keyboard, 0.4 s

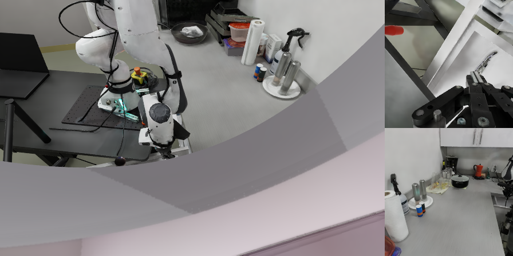R -131 782 475, -8 99 12, 72 14 -68, 0. Camera 795, 0 77 64, 100 0 0

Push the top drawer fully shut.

> d2 r4 w55 i7 q35 j1 x1
